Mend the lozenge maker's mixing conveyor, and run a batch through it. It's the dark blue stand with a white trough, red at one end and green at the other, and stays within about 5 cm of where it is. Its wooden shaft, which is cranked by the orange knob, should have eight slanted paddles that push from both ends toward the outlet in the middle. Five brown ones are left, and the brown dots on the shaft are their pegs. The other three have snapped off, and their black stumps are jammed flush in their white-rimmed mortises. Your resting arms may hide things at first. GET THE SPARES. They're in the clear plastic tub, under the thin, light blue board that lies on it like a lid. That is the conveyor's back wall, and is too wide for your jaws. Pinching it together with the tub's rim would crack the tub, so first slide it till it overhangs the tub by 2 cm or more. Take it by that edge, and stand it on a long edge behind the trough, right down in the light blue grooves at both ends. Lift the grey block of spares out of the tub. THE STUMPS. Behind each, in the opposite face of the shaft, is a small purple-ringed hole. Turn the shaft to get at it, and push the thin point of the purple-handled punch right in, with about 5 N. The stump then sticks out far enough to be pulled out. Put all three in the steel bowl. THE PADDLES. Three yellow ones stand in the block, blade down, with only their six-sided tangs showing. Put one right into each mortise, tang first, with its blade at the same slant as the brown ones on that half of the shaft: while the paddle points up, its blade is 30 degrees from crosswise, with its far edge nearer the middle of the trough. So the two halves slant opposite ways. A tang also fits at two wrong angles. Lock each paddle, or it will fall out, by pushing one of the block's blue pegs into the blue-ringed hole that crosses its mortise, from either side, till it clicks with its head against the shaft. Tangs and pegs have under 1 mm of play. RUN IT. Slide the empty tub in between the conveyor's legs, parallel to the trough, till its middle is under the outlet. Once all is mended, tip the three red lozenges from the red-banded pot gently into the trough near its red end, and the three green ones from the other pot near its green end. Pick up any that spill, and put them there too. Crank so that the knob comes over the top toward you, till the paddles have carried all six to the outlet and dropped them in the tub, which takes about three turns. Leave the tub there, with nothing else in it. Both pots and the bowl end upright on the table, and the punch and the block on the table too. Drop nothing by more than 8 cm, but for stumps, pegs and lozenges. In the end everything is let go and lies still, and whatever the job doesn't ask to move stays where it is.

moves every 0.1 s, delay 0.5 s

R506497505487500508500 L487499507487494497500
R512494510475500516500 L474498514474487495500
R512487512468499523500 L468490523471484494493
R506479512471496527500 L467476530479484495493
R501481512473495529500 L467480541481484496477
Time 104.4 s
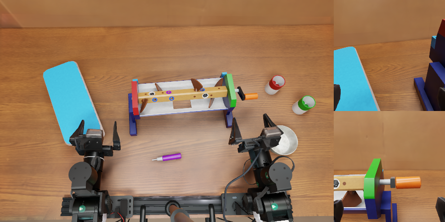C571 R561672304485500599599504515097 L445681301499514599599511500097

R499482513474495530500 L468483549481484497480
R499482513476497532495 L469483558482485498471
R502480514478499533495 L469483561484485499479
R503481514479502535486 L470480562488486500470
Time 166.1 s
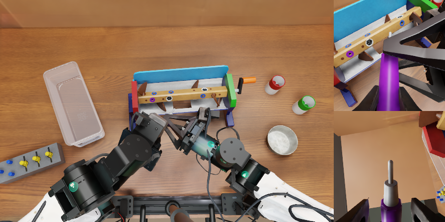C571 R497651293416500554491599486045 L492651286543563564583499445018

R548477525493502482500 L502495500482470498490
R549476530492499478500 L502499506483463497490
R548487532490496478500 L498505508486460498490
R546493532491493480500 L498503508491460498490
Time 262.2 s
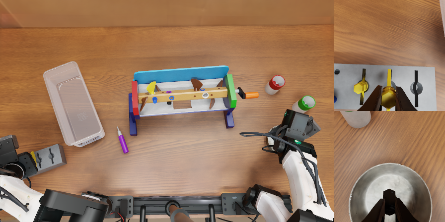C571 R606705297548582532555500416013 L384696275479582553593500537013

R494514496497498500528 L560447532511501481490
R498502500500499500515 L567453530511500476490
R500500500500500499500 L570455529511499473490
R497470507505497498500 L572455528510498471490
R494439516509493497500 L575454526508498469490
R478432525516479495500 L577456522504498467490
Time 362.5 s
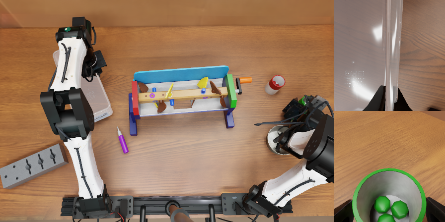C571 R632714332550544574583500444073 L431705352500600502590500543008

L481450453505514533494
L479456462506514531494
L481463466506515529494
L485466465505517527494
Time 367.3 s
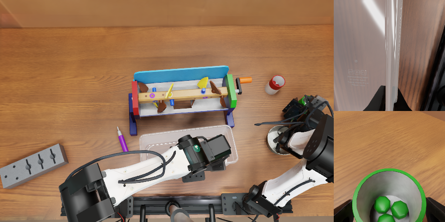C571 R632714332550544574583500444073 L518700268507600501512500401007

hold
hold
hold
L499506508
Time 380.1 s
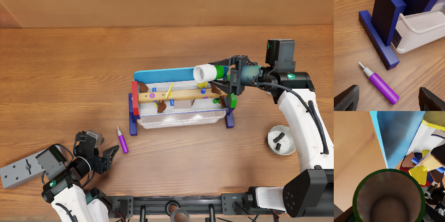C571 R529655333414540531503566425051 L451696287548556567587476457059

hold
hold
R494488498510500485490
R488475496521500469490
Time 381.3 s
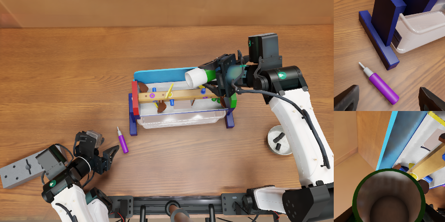C571 R521653329437567539538570440051 L451696287548556567587476457059

R594472501518509474490
R587476499515506476490
R575483497512503477490
R570490496510502477490
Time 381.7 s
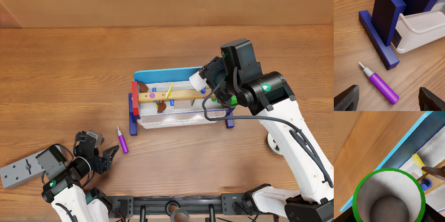C571 R529654330472577557566559453051 L451696287548556567587476457059

R566500495509502478490
R564506494507501478490
R563517493505501478490
R562524494504501477490
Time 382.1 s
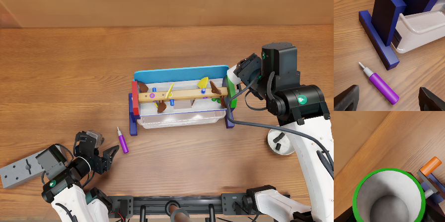C571 R560647332497570572573551454051 L451696287548556567587476457059

R561541495501501478490
R560554496498502478490
R557560495496502478490
R555564496495502479490
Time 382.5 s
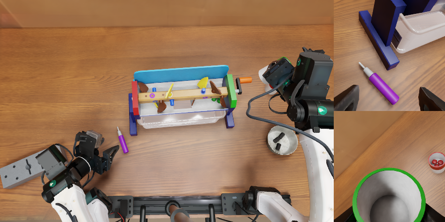C571 R580651333512563577577542453051 L451696287548556567587476457059

R553565495495503480490
R552564494495503481490
R548561494494503483490
R546560494494504484490
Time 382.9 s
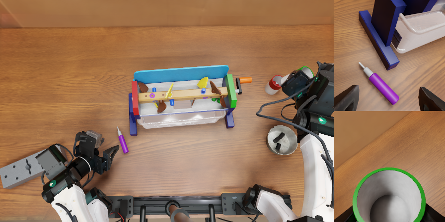C571 R602665333528554579582530451051 L451696287548556567587476457059

R532555495494502488490
R520552495494501491490
R508545497495500494490
R504540498496500496490
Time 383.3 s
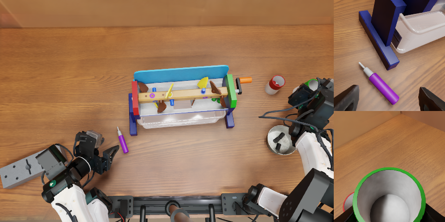C571 R621687333542547578583515446051 L451696287548556567587476457059

R502525497497501498490
R502511498498501498490
R503498500499501497490
R503498499499501497490
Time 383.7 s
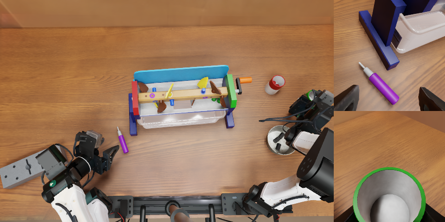C571 R632707333549543576583504444050 L451696287548556567587476457059

R503498499499502498490
R503498499
R503498499
R503498500
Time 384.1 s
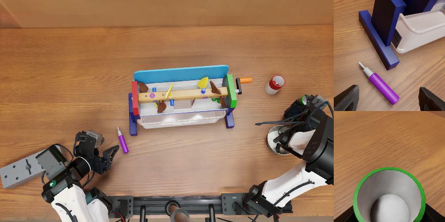C571 R631714332549545575583503444050 L451696287548557567587476457059

R503498500
R503498500
R502497501
R502497501
R501497501
R501497502
R501497502
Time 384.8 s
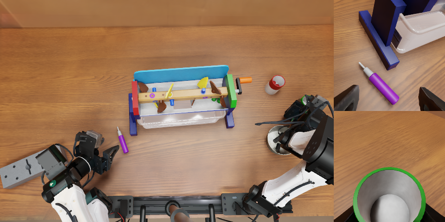C571 R632714332550545574583501444051 L451696287548557567587476457059

R501497502
R501497502
R501497502
R501497502
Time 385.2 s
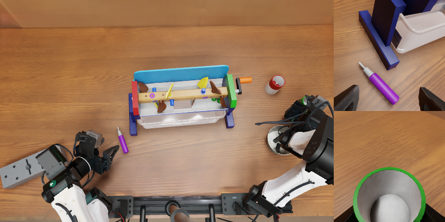C571 R632714331551545573582501443050 L451696287548557567587476457059

R501497502
R500497502
R500498501
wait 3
R500501501
R500503501
R500503501
R499504500
R499505499500499500531
R499506499500500500531
R498508498499499501517
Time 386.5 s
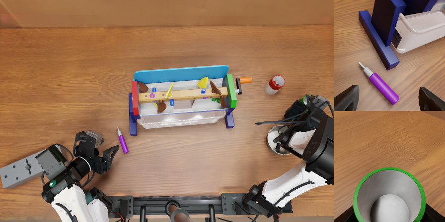C571 R632714332551545574582501443050 L451696287548557567587476457060

R497511498497499502500
R491498489498499501500
R486483481499499500500
R477472474
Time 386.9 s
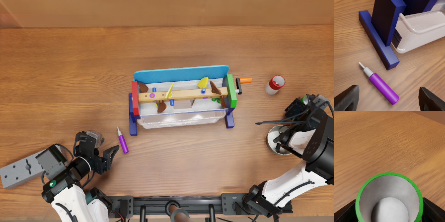C571 R633712332551542575582501443080 L451696287548557567587476457060

R472464475503498498500
R463473477505496497500
R454485479507495496500
R449498496506495497500
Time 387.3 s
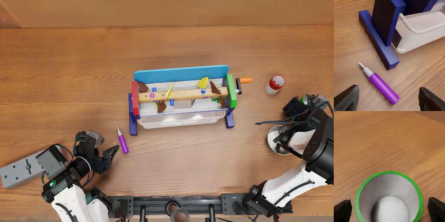C571 R632713331551544574582501443080 L451696287548557567587476457060

R448507510504497498500
R455500537507499498505
R463497553508502499505
R480502546506505499500
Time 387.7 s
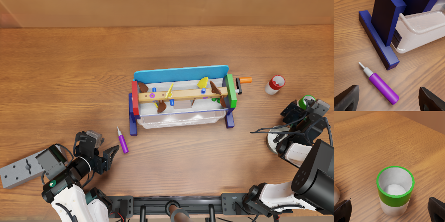C571 R623702324549539578584501446080 L451696287548557567587476457060

R492510531505506499500
R504533506499507501500
R507545496496506502500
R505532494496504502500
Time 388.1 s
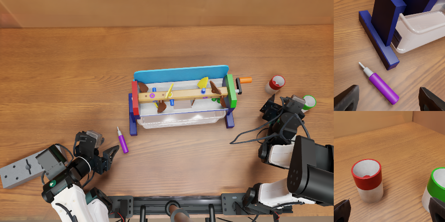C571 R604701332542530586590500456083 L451696287548557567587476457060

R503516496498503501500
R503501498
R503500498
R503502498
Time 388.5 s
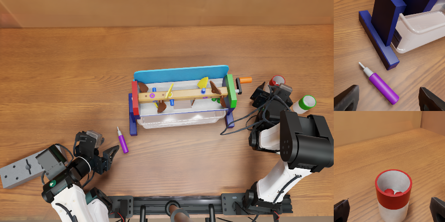C571 R600707343545526586589500454084 L451696287548557567587476457060

R502502498
R502502498
R501501499
hold
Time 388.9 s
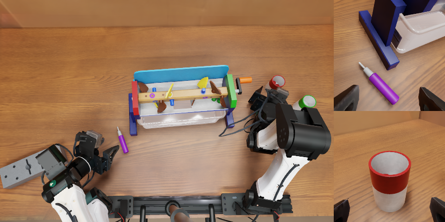C571 R600711342545527585588500453084 L451696287548557567587476457060

hold
hold
hold
R503502508
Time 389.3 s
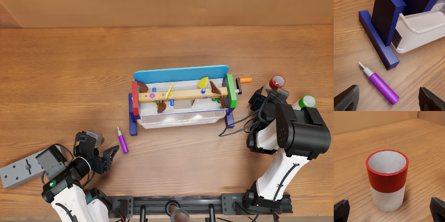C571 R601711342547527584587500452084 L451696287548557567587476457060

R506503516499500500500
R508504520499500500495
R508504518499499500495
R508505514
R506505509
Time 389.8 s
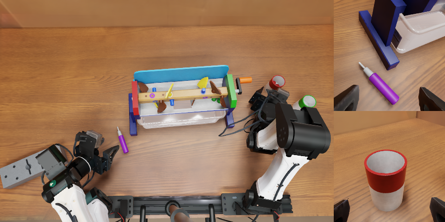C571 R601711342547527584587500451084 L451696287548557567587476457060

R504504508499498500492
R504504508499498500492
R504504508
R504504508
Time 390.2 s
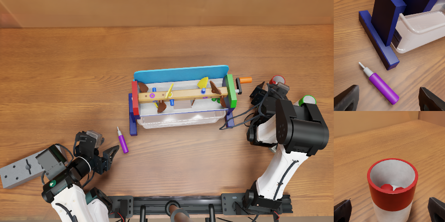C571 R604712349548527583587501450080 L451696287548557567587476457060

R504504508
R503504508
R502504506498497500500
R501504503498497500500
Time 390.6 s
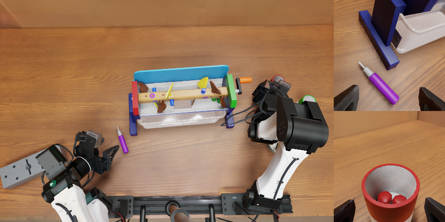C571 R605712351549526583586501449073 L451696287548557567587476457060

R500504502
R500503501
R500503501
R500503501
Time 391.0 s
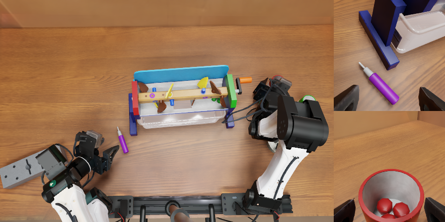C571 R606713353548526583586501449073 L451696287548557567587476457060

R500502501
hold
hold
hold
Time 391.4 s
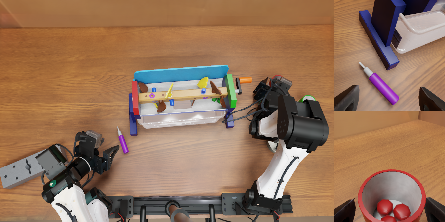C571 R606713353548527584587502450073 L451696287548557567587476457060

hold
hold
R500500500500501500468
R500500500500501500468
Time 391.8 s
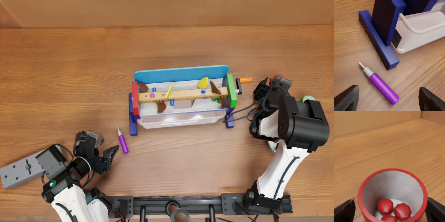C571 R606714354546528584587501451073 L451696287548557567587476457060

R500499500500501500485
R500500500500500500491
R500499500501500500491
R500500500500500500491
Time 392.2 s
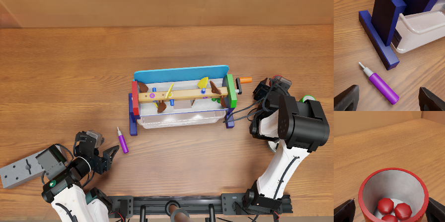C571 R606714354546528584588500452064 L451696287548557567587476457060

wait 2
R498486494
R497471489498500501490
R490456487498498500490
R484441489502496498490
R477436485505493495490
R467440478503489493490
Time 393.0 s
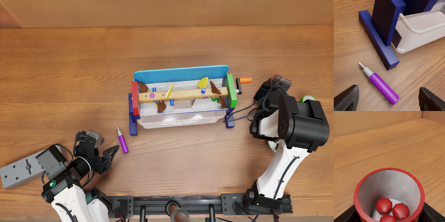C571 R606714354546528584588500452051 L451696287548557567587476457060

R460445471500486491490
R457445469499485489490
R455433472502484488490
R455423476505484488490
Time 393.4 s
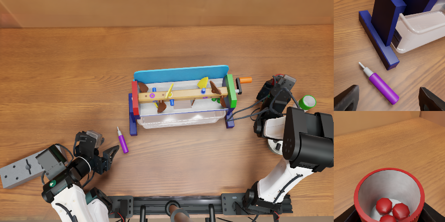C571 R604701349545533583588498453051 L451696287548557567587476457060

R455424472505484488490
R454426470504483488490
R452426469504483488490
R452426468504484488490
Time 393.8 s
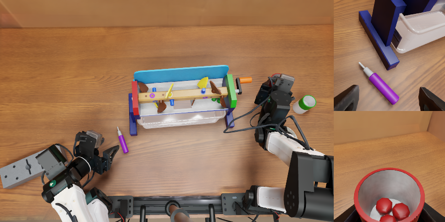C571 R591685339536534587593488467051 L451696287548557567587476457060

R453433470503484488490
R455439472503485488490
R455452478501486487490
R455462482500487487490
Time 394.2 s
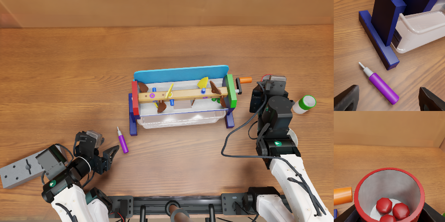C571 R575668328521536591596476487051 L451696287548557567587476457060

R456470486499488487490
R457475489499488487490
R457480492500487488490
R456484495500487489490
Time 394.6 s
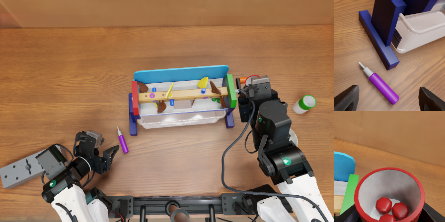C571 R559654320506538592593465508051 L451696287548557567587476457060

R453492499499486489490
R450498503499485489490
R444504505498482487490
R438508506497480486490
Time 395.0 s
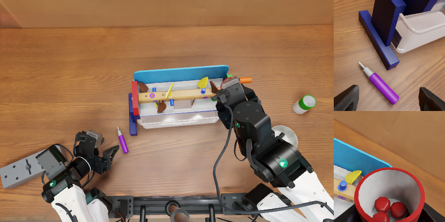C571 R541648315494544589584453529051 L451696287548557567587476457060

R437509508497478487490
R439511508496478488490
R457515505498484492490
R472520501500489496490
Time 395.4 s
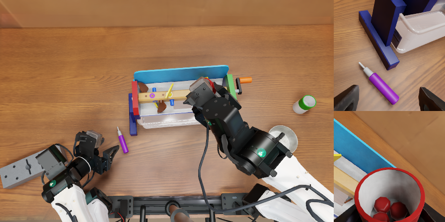C571 R524649316485550585570445545051 L451696287548557567587476457060

R487512497501494499490
R496509494500496499490
R498506494499497499490
R497504495
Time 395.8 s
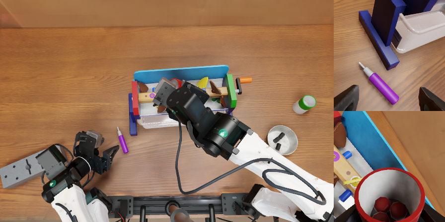C571 R503658320477560576547439563051 L451696287548557567587476457060

R498503495
R498503495
R498502496
R499500497
